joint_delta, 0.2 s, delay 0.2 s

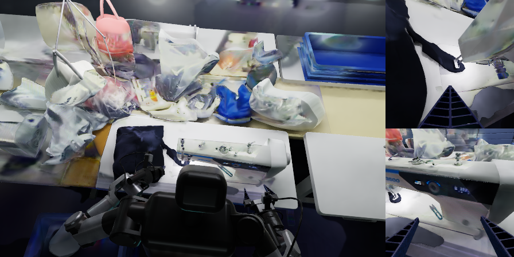R joints 65 -45 -13 -137 5 -16 -46, 243 -314 217, 93 27 -27, 28 -96 -1, 103. L joints 11 55 -17 -131 34 35 46, 350 176 121, 68 -43 -59, -16 -87 46, 0. Camera -154 -4 1401, 52 3 -86, 9 -100 2

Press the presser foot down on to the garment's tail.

L532322440585376412524500
